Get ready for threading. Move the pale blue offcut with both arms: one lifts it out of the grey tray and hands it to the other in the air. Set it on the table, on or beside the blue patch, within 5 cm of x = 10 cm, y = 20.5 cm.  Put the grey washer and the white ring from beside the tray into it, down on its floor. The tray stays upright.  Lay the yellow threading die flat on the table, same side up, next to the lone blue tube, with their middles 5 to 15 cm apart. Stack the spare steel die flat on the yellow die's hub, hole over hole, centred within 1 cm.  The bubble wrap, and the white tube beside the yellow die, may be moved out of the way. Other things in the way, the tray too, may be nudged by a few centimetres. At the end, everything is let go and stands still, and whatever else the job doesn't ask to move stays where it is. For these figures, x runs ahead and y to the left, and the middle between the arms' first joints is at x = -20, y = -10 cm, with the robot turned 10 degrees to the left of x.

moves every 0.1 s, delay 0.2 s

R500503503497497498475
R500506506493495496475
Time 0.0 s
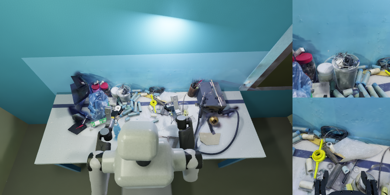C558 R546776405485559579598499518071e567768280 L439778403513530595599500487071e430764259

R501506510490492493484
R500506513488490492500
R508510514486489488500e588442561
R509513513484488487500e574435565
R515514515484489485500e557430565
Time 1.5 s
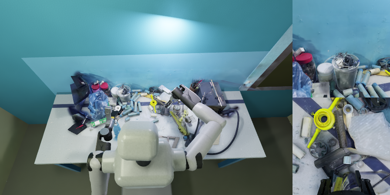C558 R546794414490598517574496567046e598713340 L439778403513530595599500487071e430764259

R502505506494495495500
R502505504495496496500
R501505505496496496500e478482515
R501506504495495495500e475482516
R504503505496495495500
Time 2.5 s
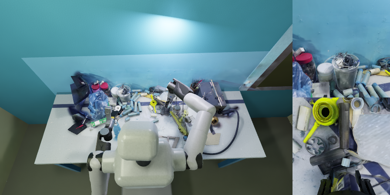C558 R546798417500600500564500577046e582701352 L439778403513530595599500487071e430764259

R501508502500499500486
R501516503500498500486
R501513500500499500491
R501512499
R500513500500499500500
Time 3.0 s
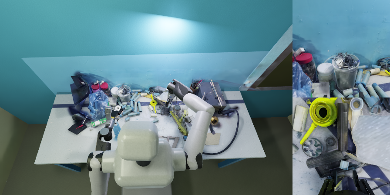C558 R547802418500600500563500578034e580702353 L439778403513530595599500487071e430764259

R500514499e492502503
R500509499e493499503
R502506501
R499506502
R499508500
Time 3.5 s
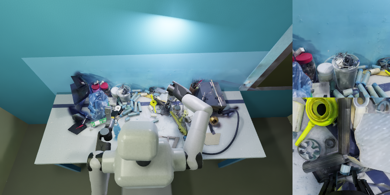C558 R547807417500600500562500578032e578704353 L439778403513530595599500487071e430764259

R499509499
R500508499
R499505499
R499502499
hold
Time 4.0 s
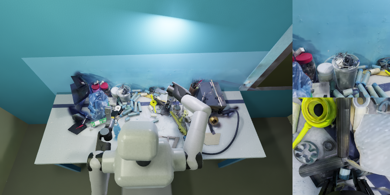C558 R547810418501600500562499578032e577705354 L439778403513530595599500487071e430764259

hold
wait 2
R500501499499500501468 L500500500500500500471
R500501500500500500468 L500500500500500500471
R501501501500500499478 L500500500500500500482
R499500499499500500478
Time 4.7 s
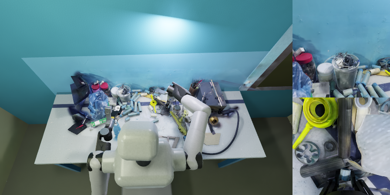C558 R547810418500600500562500578023e577706354 L439778403513530595599500487053e430764259

R500500499500500500478
hold
hold
R500487500 L512501499502504499500
R500475500 L524502498504507498500
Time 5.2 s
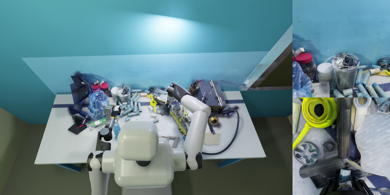C558 R547810418500600500562499578023e577705354 L439778403513530595599500487043e430764259

R494467501500501504490 L532505496505509498500
R488467499500502507490 L536505496505511498500
R488473499500502506490 L530505496504509498500
R483479497500502508490 L529504497504509498500
R477483495499503512490 L534504497505510498500
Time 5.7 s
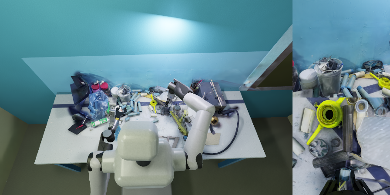C558 R544799416495600498564505577023e581700352 L452778401527521594596498473043e430764258

R480486495499503512490e509494496 L530504497505509498500
R479487495499504512490e509494495 L531504497505509498500
R478486494499504512490 L534504497506510498500
R479487495499503511490 L531504497505509498500
R479488494499503511490 L531504497504509498500
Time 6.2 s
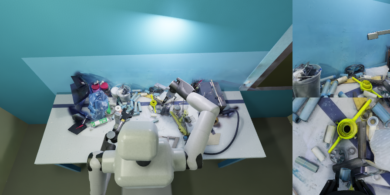C558 R532791413474597497566520573023e586698350 L469779400543510590590497457043e429764260

R475487493499504513490 L535503497506511498500e497504514
R478489493499503511490 L531503498505509498500e497504514
R481490493499503510490 L527504498504508499500
R481490494499503510490 L527502498504508498500
R484491495499502509490e505498497 L523502499504507498500
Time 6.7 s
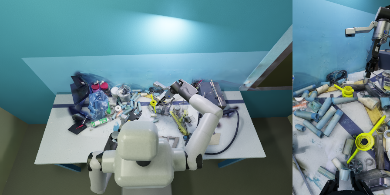C558 R521785410455589497564535568023e590700347 L485780398557500582582499443043e429766266

R487493496499502507490e503497498 L519501499503506499500
R494495498500501503490 L512501500502504499500
R494495499501501503490 L510500500502503499500
R492495499500501504490 L510500499
R493496498500501504490 L510500499501502499500
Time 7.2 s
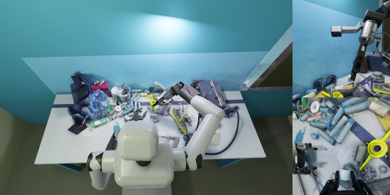C558 R514782407444583497562544565023e593700346 L494781397566495575575500434043e429767271

R494496499500501503490 L509500499502503499500
R494496499500501503490 L508500500502503499500
R494496499500501503490 L508500500
R495497498500501503490 L508500500501502499500e496500507
R497498500 L505499500e495500505
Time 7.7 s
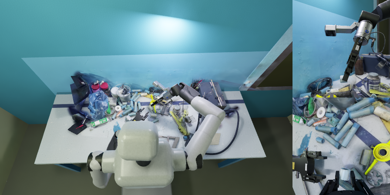C558 R511780406439579497560548564023e594701345 L498782396569492572573501431043e430768273

hold
hold
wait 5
L506499507500501500493
L512497515500501500493
L515495518
